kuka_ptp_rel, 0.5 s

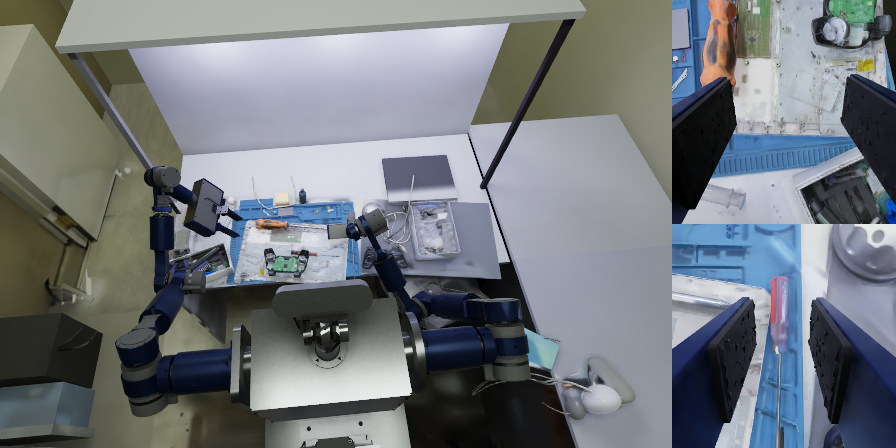R joints -68 107 63 -98 -22 99 22, 497 -108 69, 51 -6 -86, -2 -100 5, 27. L joints -136 -87 96 -79 -45 119 70, 500 271 140, -6 -52 -85, -99 12 0, 54. Camera -172 -12 1258, 50 -3 -86, -9 -100 -1

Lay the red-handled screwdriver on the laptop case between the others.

R: PTP_REL {A1 -0.93, A2 -0.84, A3 0.52, A4 3.06, A5 0.53, A6 -4.25, A7 0.80}
R: GRIP(27.4)
